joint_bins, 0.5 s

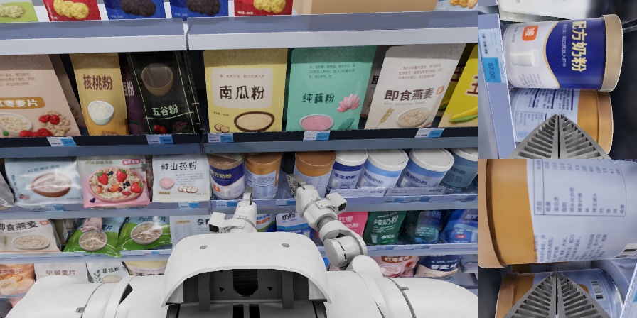R joints -94 -22 -4 -123 108 0 -16, 582 -169 111, 95 26 -18, -17 -4 -98, 0. L joints 71 22 63 -118 -88 -55 23, 527 -26 112, 97 -17 -17, 17 -2 99, 0. Camera -104 2 795, 76 1 -65, -1 -100 -2

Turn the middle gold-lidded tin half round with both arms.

170 137 112 162 124 130 121 0 112 131 111 138 98 142 120 0
